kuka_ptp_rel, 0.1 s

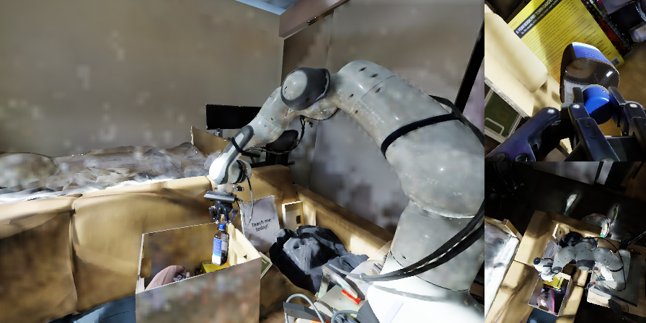R joints -2 52 15 -100 1 141 54, 588 173 255, -18 20 -96, 72 70 1, 30. Camera -33 455 766, 81 -51 -27, -53 -85 1

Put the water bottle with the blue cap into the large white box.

PTP_REL {A1 0.10, A2 0.43, A3 -0.09, A4 0.31, A5 -0.07, A6 0.16, A7 0.05}
GRIP(0.0)
